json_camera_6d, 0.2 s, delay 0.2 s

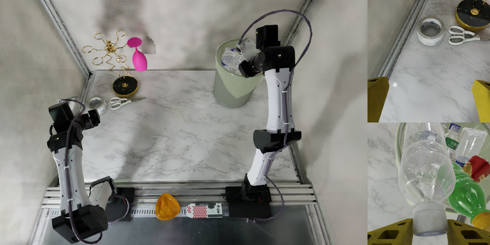R 260 -224 810, -1 -15 99, 84 -54 -7, 29. L -419 -24 832, -24 -33 91, 95 -26 16, 82. Camera 965, 1 -50 -87
{"right": {"position": [0.260, -0.224, 0.810], "rotation": [-0.548, -0.825, -0.136, 0.836, -0.544, -0.074], "gripper": 0.029}, "left": {"position": [-0.419, -0.024, 0.832], "rotation": [-0.188, -0.908, -0.374, 0.952, -0.262, 0.158], "gripper": 0.082}}

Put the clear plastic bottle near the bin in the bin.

{"right": {"position": [0.262, -0.221, 0.815], "rotation": [-0.542, -0.834, -0.107, 0.840, -0.537, -0.074], "gripper": 0.018}, "left": {"position": [-0.419, -0.024, 0.832], "rotation": [-0.187, -0.908, -0.375, 0.953, -0.261, 0.157], "gripper": 0.082}}
